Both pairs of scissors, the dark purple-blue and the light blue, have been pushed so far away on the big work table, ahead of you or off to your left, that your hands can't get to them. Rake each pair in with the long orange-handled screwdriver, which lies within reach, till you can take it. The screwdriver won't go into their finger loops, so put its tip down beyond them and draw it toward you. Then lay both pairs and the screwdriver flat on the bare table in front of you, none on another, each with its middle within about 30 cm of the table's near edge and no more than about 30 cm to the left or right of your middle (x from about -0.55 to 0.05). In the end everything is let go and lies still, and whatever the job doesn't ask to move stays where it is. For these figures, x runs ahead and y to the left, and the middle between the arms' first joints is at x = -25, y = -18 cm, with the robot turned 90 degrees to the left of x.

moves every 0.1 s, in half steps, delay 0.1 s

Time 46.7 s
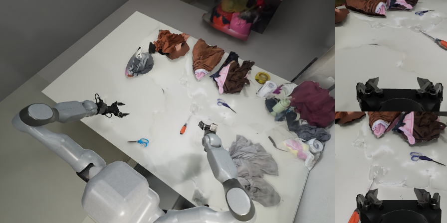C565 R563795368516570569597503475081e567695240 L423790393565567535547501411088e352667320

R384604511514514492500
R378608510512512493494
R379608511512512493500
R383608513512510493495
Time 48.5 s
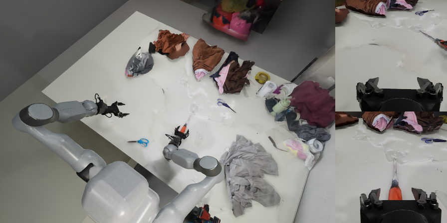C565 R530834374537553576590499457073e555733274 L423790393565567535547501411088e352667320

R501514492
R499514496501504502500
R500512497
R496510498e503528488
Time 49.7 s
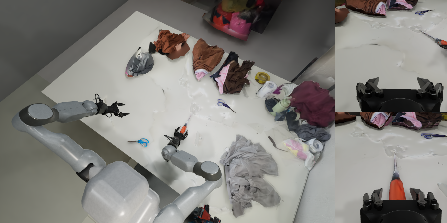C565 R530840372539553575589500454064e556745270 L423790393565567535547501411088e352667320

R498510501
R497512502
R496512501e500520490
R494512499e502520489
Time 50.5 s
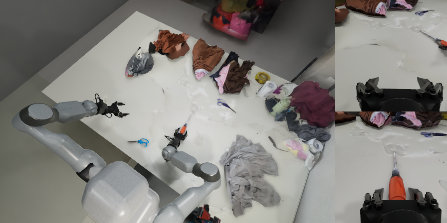C565 R530843373539552576589501454058e556750268 L423790393565567535547501411088e352667320

R497524492497500502495
R496528488496500501495e499522491
R500500500500500500506
R500500500
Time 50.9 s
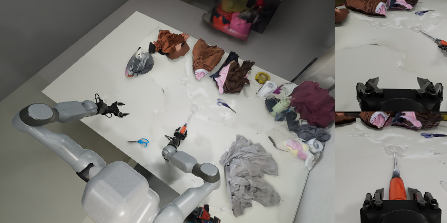C565 R531843374540551576589501453055e556751268 L423790393565567535547501411088e352667320

hold
hold
R497494500500500500490
R497486500
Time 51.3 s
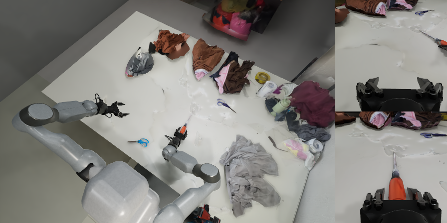C565 R531843374540552576588501453051e556751267 L423790393565567535547501411088e352667320

R498486501500500500460
R501492502500500500460
R500498500500500500464
R498498501500500500466
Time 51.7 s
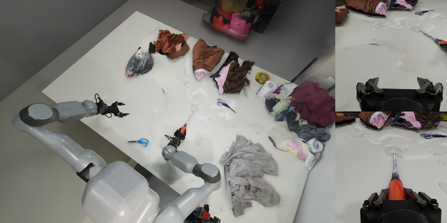C565 R531841374540552576588501453034e556750267 L423790393565567535547501411088e352667320

R498498501500500500466
R498498501500500500466
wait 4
R500472500
R500444500
R515408511499494496490
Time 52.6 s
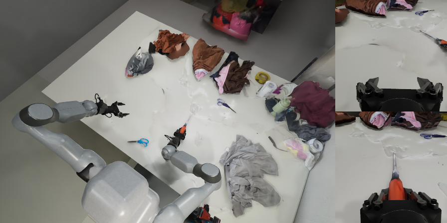C565 R530837373539553575589500453034e558746267 L423790393565567535547501411088e352667320

R530390518496490491490
R572406537486480478490
R598434552479470468490
R626454554474470462490
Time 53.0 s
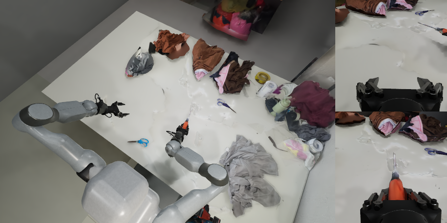C565 R538822379534557575594483470034e562732264 L423790393565567535547501411088e352667320

R627462556473470460490
R627460556475472459490e498442501
R628460553475472459490e490450510
R627464546477476458490
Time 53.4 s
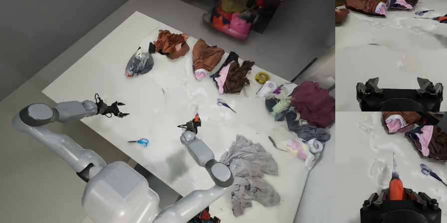C565 R558818388533562571590457496034e563720264 L423790393565567535547501411088e352667320

R632464542477478452490
R630464539478478449490
R631464533478480447490
R632466525480484445490
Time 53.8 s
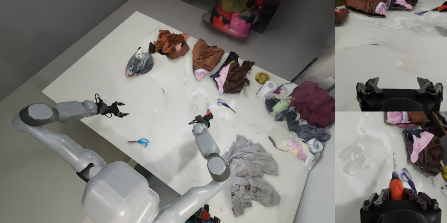C565 R587812396543561566567429523034e557712271 L423790393565567535547501411088e352667320

R630468522481486444490
R627470518481486444490
R626472517480486443490
R610498521484488455490
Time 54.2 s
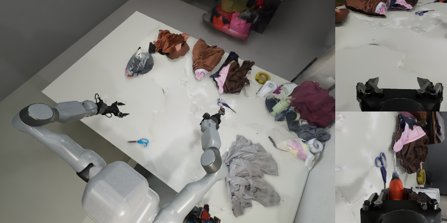C565 R612806400559550564532414539034e551715278 L423790393565567535547501411088e352667320

R590524526488492467490e478592528
R557548523493496480490e481604521
R530560520498500494490
R509538513
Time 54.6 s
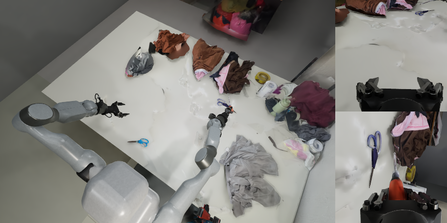C565 R624811404563545563517412545034e547727283 L423790393565567535547501411088e352667320

R503510508
R504494502
R506494501
R506494501
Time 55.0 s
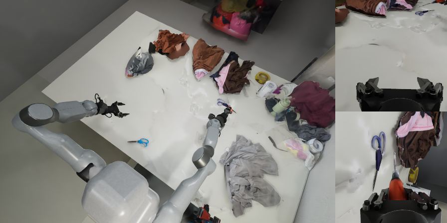C565 R624815405563545563517412545034e544733284 L423790393565567535547501411088e352667320

R506494501
hold
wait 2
R498502497
R496506495
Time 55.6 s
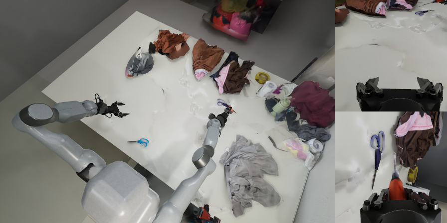C565 R625814405563544564516412545034e545733284 L423790393565567535547501411088e352667320

R497508492
R501504492
R501506492
R500506493
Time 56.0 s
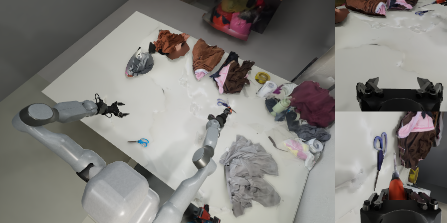C565 R624816404563544564516412545034e545733284 L423790393565567535547501411088e352667320

R499508491e515506487
R500506493e515508487
R501512492
R501514492
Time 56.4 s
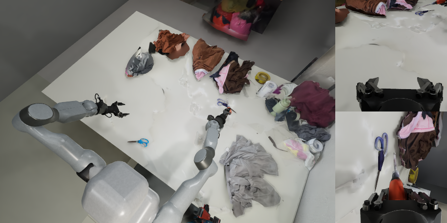C565 R623817404563544564516412545034e546734282 L423790393565567535547501411088e352667320

R500514493
R501512494
R501514494
R502512496
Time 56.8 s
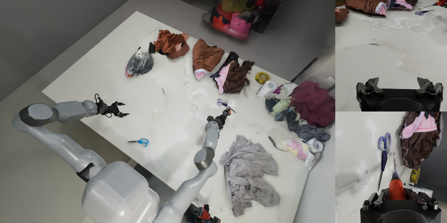C565 R623819403563544564516412545034e547735282 L423790393565567535547501411088e352667320

R502510499
R500510500
R498510501e502518493
R498512501e504520492
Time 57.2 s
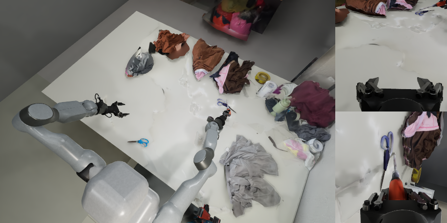C565 R623821403563544564516412545034e546737282 L423790393565567535547501411088e352667320

R502516496
R504516492
R501518494
R498522497
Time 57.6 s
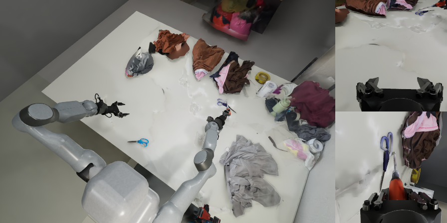C565 R624822403564543564516412544034e546740282 L423790393565567535547501411088e352667320

R500500500500500500490
R500500500
hold
R503502498
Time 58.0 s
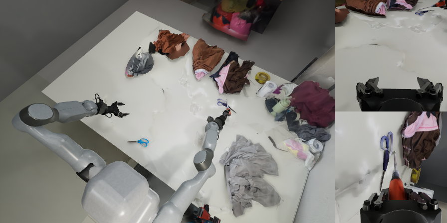C565 R624822403564543564515412544034e546740281 L423790393565567535547501411088e352667320

hold
hold
R494502482
R487502465
R471502454
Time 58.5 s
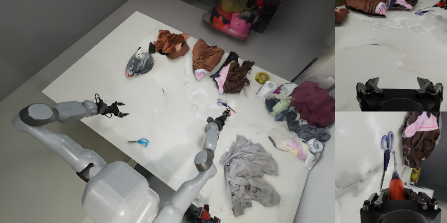C565 R622822401564543564515411544034e549738280 L423790393565567535547501411088e352667320

R462502451
R451504454
R447504452
R446504450
